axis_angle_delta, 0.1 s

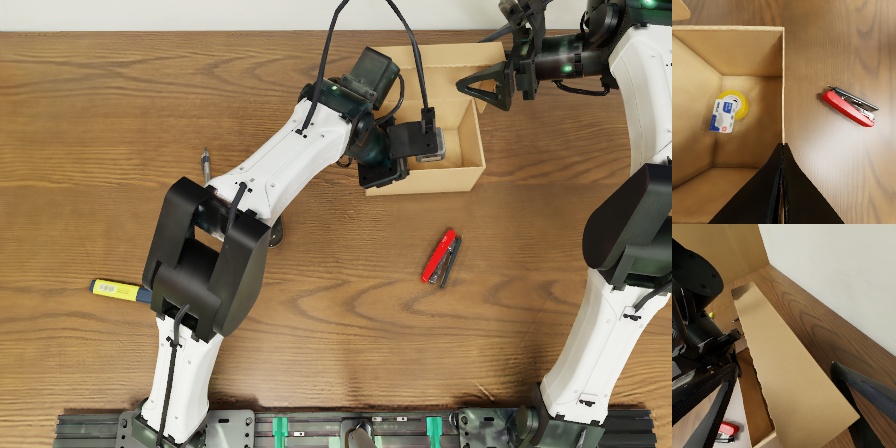R 512 -174 218, 25 84 -48, 88 -40 -24, 90. L 399 -80 100, 1 -57 -82, -100 -4 1, 2. Camera 66 34 789, 33 -1 -94, -1 -100 0

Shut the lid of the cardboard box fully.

right position: -0.3 0.4 2.2; rotation: 0.01 -0.97 0.25 3.7; gripper: 9.1
left position: 0.0 0.0 0.0; gripper: 0.0
